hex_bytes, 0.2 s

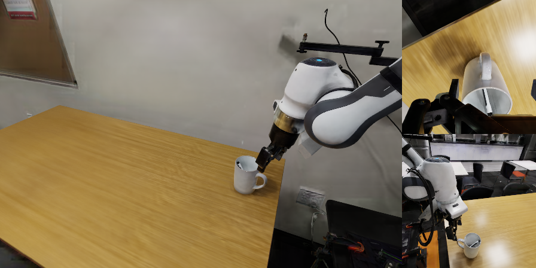R 214 454 523, -12 98 14, -77 0 -64, 88. Camera 618, -1 54 84, 100 1 0

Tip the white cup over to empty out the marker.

8027FA802800800800009
